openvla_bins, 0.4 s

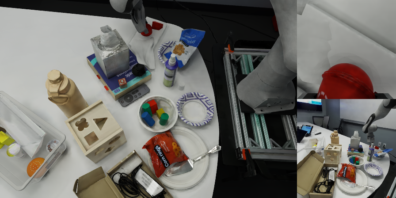R -13 -345 980, 46 55 69, -5 -76 64, 57. Camera 777, 1 -45 -89

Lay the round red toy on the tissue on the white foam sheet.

128 126 126 128 129 128 251
